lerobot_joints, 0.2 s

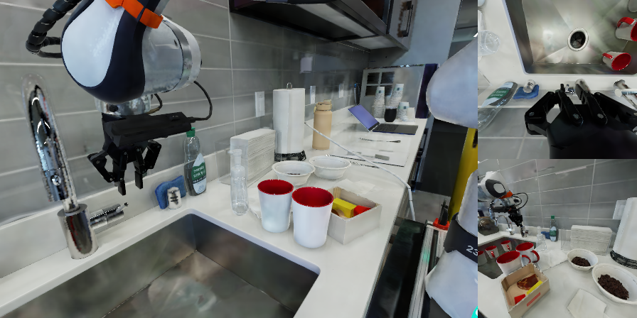R joints -108 -21 134 -120 16 148 16, 569 279 157, 25 0 -97, -4 100 -1, 33. Camera 92 452 354, 65 -70 -31, -74 -67 -4
{"j1.pos": -107.6, "j2.pos": -21.4, "j3.pos": 134.3, "j4.pos": -120.4, "j5.pos": 15.6, "j6.pos": 148.2, "j7.pos": 15.9, "grip.pos": 38}

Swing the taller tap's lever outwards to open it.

{"j1.pos": -110.9, "j2.pos": -24.6, "j3.pos": 137.0, "j4.pos": -117.4, "j5.pos": 18.5, "j6.pos": 148.3, "j7.pos": 12.9, "grip.pos": 38}
